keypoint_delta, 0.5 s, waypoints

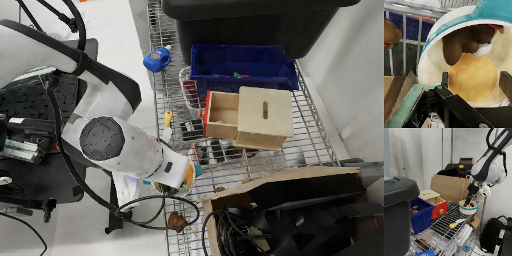R -41 665 200, 28 95 13, -35 -3 94, 68. Camera 713, -1 89 45, 100 1 0

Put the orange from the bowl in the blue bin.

R506518502499498500501502491
